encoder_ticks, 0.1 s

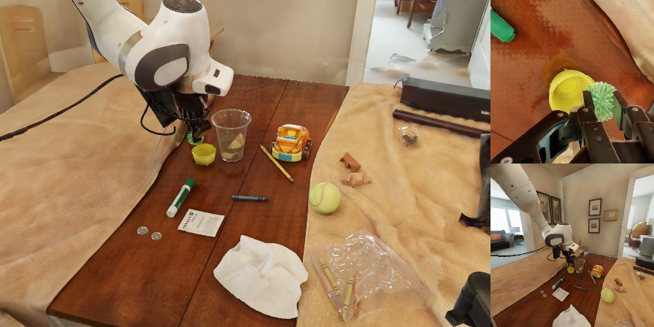R joints 5 27 3 -121 24 162 13, 635 92 79, 24 19 -95, 42 86 28, 24. Camera -34 -444 595, 70 41 -58, 51 -86 0
2102,2360,2082,673,2324,3891,2190,24

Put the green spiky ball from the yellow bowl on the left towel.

2260,2339,1979,671,2217,3820,2416,0
